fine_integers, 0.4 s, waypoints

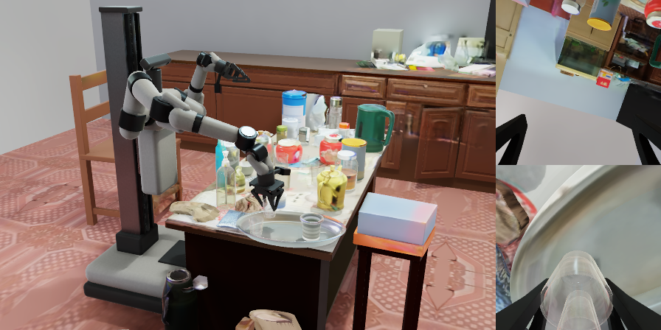R 546 -253 83, 6 17 -98, 94 -35 -1, 45. L 274 255 404, 93 1 -36, -13 94 -31, 89. Camera 1005 -1714 786, -32 88 -34, 94 34 0
54559,-25331,8253,-24887,-17254,-2138,4483,27376,25531,40388,-3395,19130,-2224,8909

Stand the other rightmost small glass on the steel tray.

54985,-24749,6853,-24747,-17423,-2114,3753,27376,25531,40388,-3395,19130,-2224,8890
